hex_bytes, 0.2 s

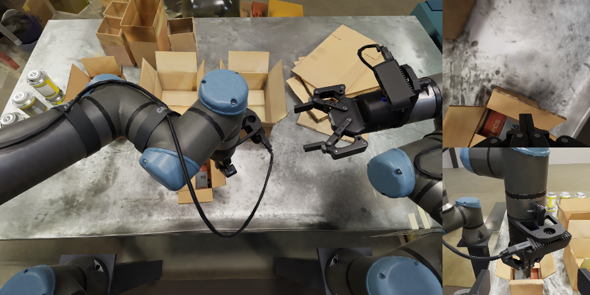R 160 401 232, -94 34 -7, -7 0 100, 87. L -2 577 221, -1 100 0, 49 0 -87, 0. Camera 749, 0 90 43, 100 -1 0

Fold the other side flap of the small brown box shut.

80080080080080080000188083682E7FE7FB783FFE
